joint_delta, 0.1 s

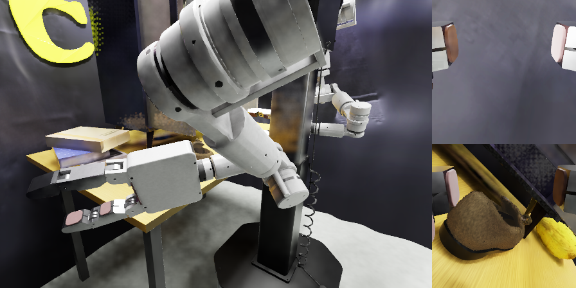R joints -101 86 -24 -74 -98 105 61, 238 -100 124, 98 21 0, 16 -73 67, 101. L joints -47 -47 161 -99 76 125 -82, 205 727 111, 64 75 -15, 18 -33 -93, 102. Camera -267 849 362, 56 -77 -31, -81 -59 0

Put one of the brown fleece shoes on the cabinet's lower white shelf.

L501501496535583463417500
